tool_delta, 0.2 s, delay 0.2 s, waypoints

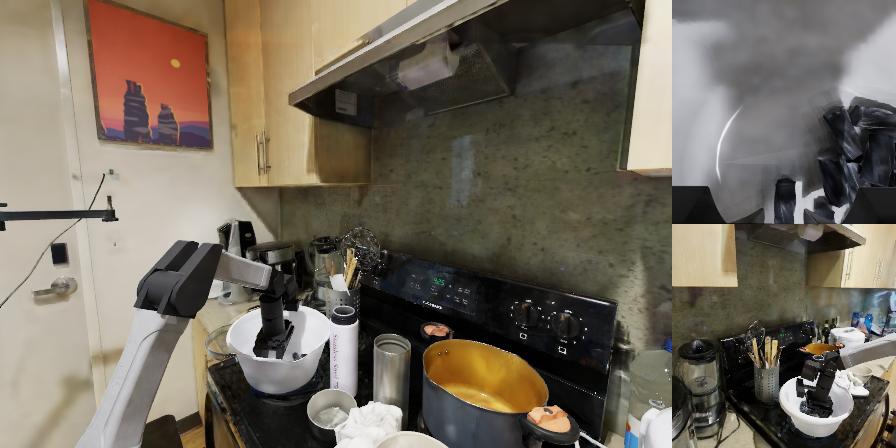R -173 469 662, 1 98 21, 99 2 -14, 33. Camera 517, 0 12 99, 100 0 0

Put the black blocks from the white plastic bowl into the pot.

R497499508498499500499
